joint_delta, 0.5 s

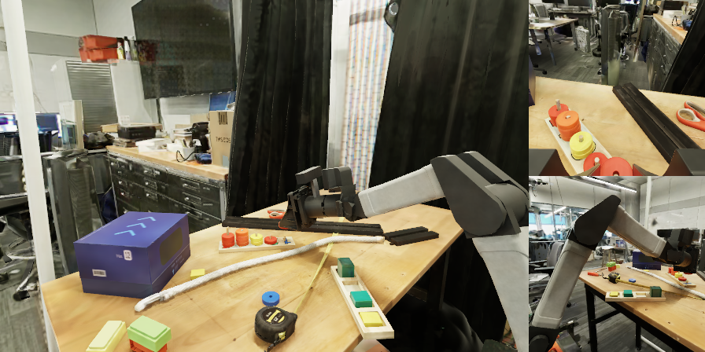R joints -14 117 87 15 -23 -8, 593 -84 71, 96 16 -24, 18 -98 3, 32. Camera 67 476 393, 72 -66 -23, -68 -73 -2

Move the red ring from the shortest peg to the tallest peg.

R500482494504500502487
